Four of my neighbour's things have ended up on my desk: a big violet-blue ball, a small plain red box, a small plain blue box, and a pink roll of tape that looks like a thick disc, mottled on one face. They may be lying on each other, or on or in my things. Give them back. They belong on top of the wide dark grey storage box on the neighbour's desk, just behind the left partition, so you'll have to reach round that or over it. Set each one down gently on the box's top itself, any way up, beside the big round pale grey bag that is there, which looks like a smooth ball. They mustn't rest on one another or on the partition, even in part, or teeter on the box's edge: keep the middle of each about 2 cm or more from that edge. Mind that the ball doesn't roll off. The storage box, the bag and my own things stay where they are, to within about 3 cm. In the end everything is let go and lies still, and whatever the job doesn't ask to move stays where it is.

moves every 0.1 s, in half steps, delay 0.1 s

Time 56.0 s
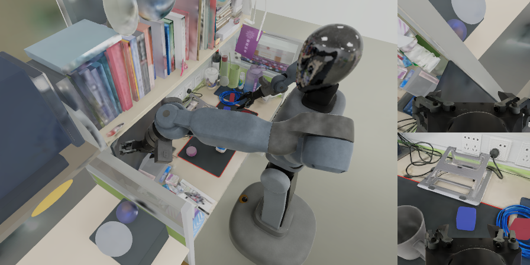C549 R561771538426567509513501599072e682659535 L442682375446582517417451474102e563600326

L533552546504490491500
L533554546504490491500e490478537
L530552545503492493500e492472547
L531554540502492492500
L531556542504492491500
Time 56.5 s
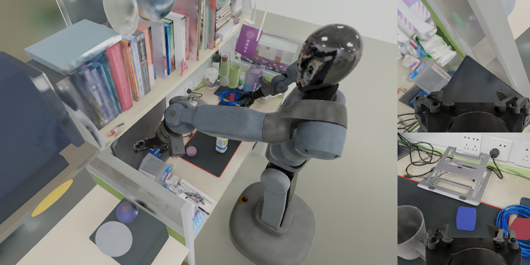C549 R561771538426567509513501599072e682659535 L449695387450585516417458464099e560597333

L528554546504494491500e481482545
L527552544504494491500e481476556
L525550541500494493500
L527552544502494492500
L527550544503496493500
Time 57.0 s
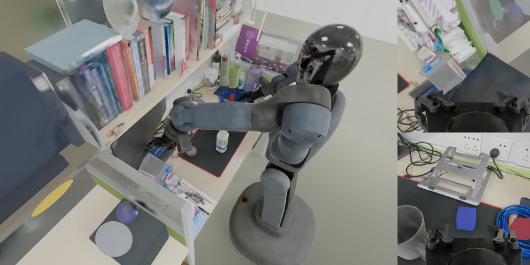C549 R561771538426567509513501599072e682659535 L455708399455588516417465456099e553594342

L527550544503496493500e475490551
L529552548502496492500e473488559
L526552543499496491500
L529552543501496490500
L529550543500498493500
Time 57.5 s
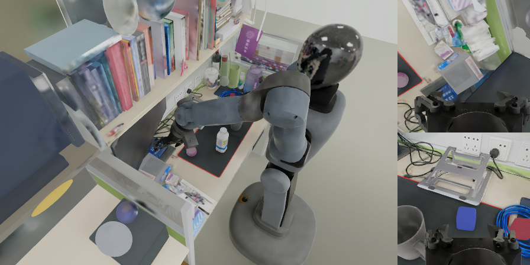C549 R561771538426567509513501599072e682659535 L461720411460590517417472451099e545594353

L531550542500498493500
L532552541499498491500
L532552541498500489500e466508549
L532550541499500491500
L528548542499500491500
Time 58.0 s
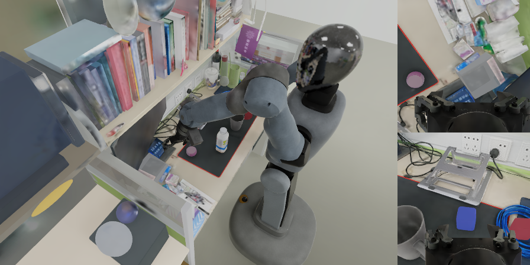C549 R561771538426567509513501599072e682659535 L469733422467593516416479450099e536596363

L532550541499500491500
L528548542499500491500
L531550542499502491500
L526548543500502493500e455530525
L527548540499502491500e455534518
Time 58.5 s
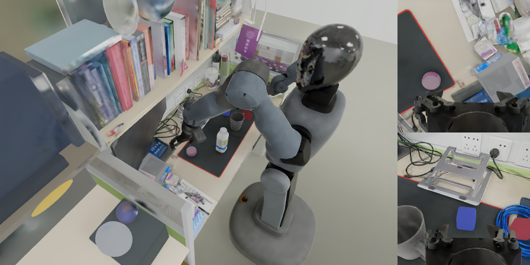C549 R561771538426567509513501599072e682659535 L477746433474595516414485450099e527601374

L528548542501502490500
L527550544502504492500
L526550543502504492500
L525548541502504492500
L522542540500504493500e463540520
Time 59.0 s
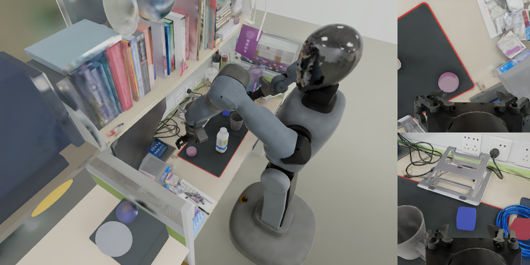C549 R561771538426567509513501599072e682659535 L484758444483597518412493452099e517610381

L520536532500502493500e465538512
L514530527
L508518516
L509514515501502497500
L507514515e483520499
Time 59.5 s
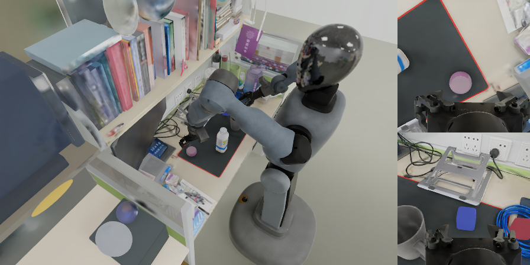C549 R561771538426567509513501599072e682659535 L488765450487597519412497453099e511616385

L507514512499502498500e482522497
L506512510
L504508510
L504508507501502497500
L505508509
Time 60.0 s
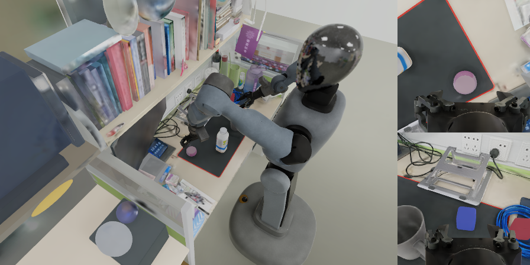C549 R561771538426567509513501599072e682659535 L489768453489598519411499455099e509620385

L505510509
L504506507e490514495
L502502503e492510491
hold
hold
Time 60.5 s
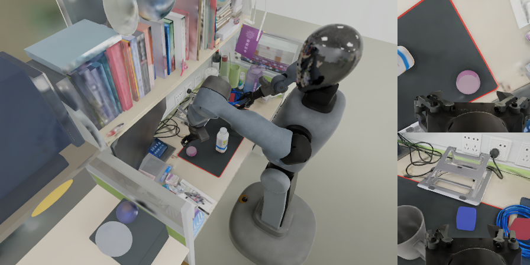C549 R561771538426567509513501599072e682659535 L490769454489598519411499455099e507622386

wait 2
L498512501
L498524504
L497530507
L497524507
R494506501 L497522507
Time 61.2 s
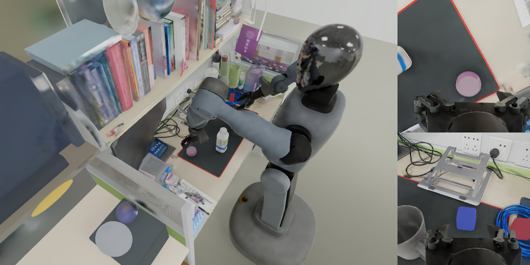C549 R561771538426567509513501599072e682660535 L490774455489598519411499455099e505626388

R488512503 L496524509e482528502
R483512503 L496528509e481532500
R483510506 L497528507
R483510506 L497526507
R481512507 L497522507
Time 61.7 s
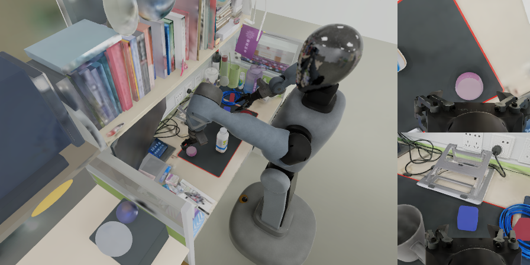C549 R558775538426567509513501599072e683668535 L489781457489598519411499455099e502632389

R479514508 L497520507
R477514509 L496520505
R475516508 L497520507e487526498
R476516507 L499518506e488526496
R476514507 L499514503
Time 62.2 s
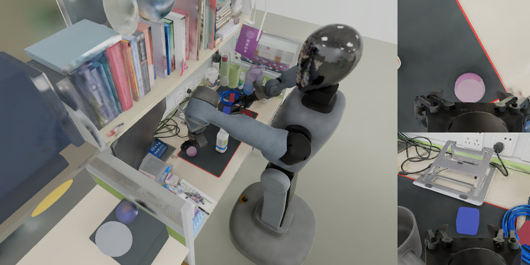C549 R553780538426567509513501599072e683680534 L488786458489598519411499455099e500637391

R476514507 L498512504
R476514507 L498510504
R476516507 L498510504
R480514505 L499508503
R483512503 L499514506
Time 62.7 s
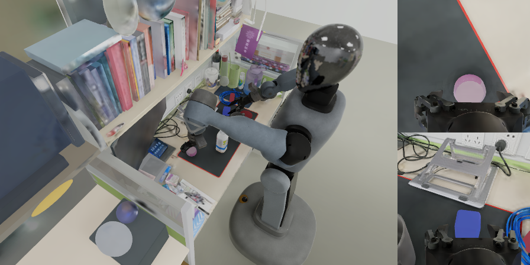C549 R547785539426567509513501599072e682690533 L488789458489598519411499455099e499640392

R484512505 L499518506e490524499
R490508504503500501460 L499512503500500500460e492518495
R497502502503500501460 L500504500500500500460
R499500503500500500460 L499500503500500500460
R498498501500500500460 L500500500500500500460
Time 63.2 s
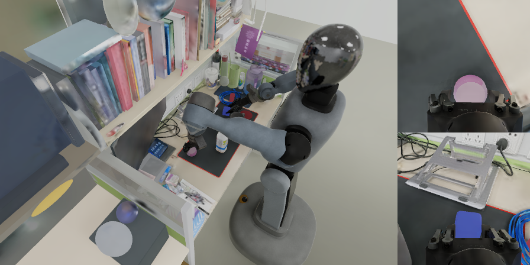C549 R545787540426566510513500599042e681694533 L488791459489598519411499455061e498642392

R498498501500500500460 L500500500500500500460
R500498500500500500460 L500500500500500500460
R500500500500500500460 L500500500500500500460
R500482500 L500482500
R500464500 L500466500
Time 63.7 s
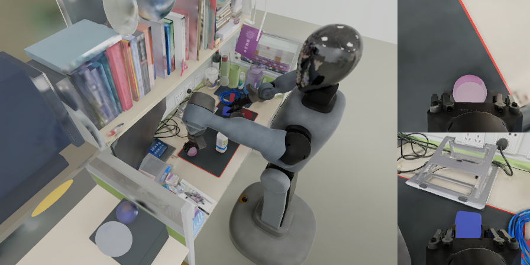C549 R546786540426567509513501599042e681693533 L488790459489598519411499455061e498640391

R497436502 L498440501
R496422500 L501426502
R496448500e510472501 L499450506
R497482499e505496497 L499484503
R502504496
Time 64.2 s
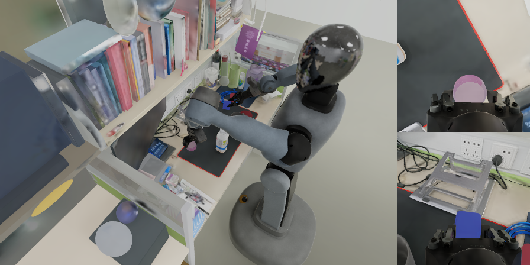C549 R545774540426567510513500599042e683685534 L488779459489598519411499455061e501633387

R501500497
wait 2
L492476486
L484454474499498503490
L470432455498494508490
L470424439495494510490
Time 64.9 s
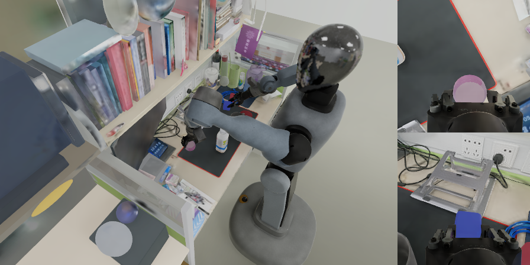C549 R545774540426567510513500599042e683686534 L485770454487598518412496453061e504627380

L467420431494494513490
L470418427495496515490
L472418423495496515490
L472418423495498515490
L473418425495498515490
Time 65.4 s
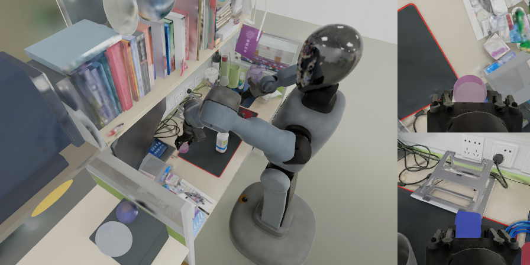C549 R545774540426567510513500599042e683686534 L476749434474596512415483450061e515613363

L473418425495498515490e574444445
L471418426495500515490e582442454
L467416424495498515490
L468416426495496515490
L470414427497498514490e588462460
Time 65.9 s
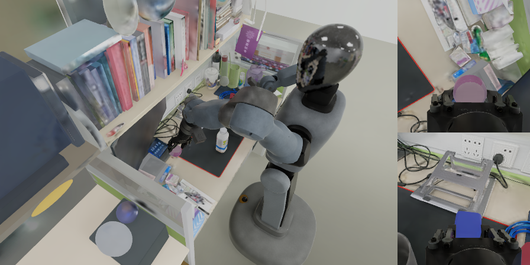C549 R545774540426567510513500599042e683685534 L468728414461592506419469450061e534602347

L472414428497498514490e594460470
L467412424495496515490
L471414426497498514490
L471412426497498514490e588480479
L473412425496496512490e591474498
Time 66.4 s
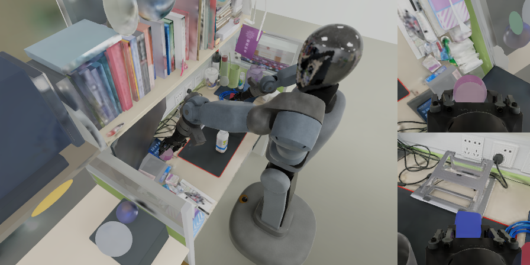C549 R545774540426567510513500599042e683685534 L461707395452587502423459451061e554597337

L469408423494496513490
L471412422498498513490
L474412422498498513490e577488502
L473416418499496510490e574480525
L469414411499496510490
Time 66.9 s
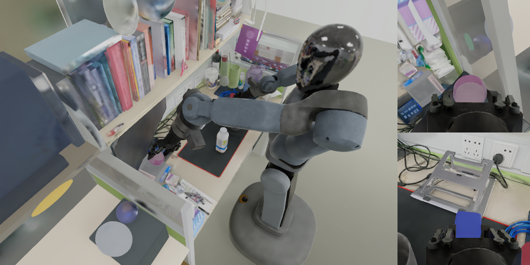C549 R545774540426567510513500599042e683685534 L455685375444583499428450451061e573594335

L473434421502496508490
L475448433503498505490e531488523
L480460440504498502490e522484536
L476468430502496503490
L476482430504498500490
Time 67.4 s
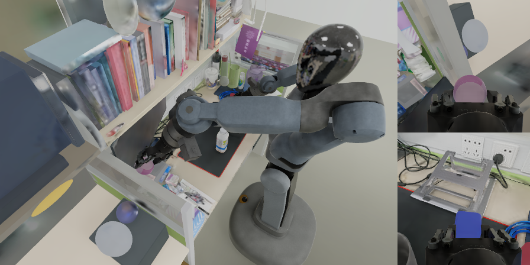C549 R545774540426567510513500599042e683685534 L450674357441581500431449449061e580592338

L477484432508498498490
L477498432509498495490e476502496
L479514431506496491490e466502498
L482526432505496490490
L483534442507496489490
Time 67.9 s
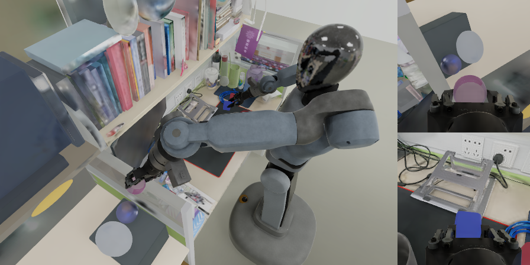C549 R545774540426567510513500599042e683685534 L445677340447585505428458445061e574595334

L488542446507496484490
L490546450507496484490
L491550454507494484490
L495556461507492484490
L494558464505492485490
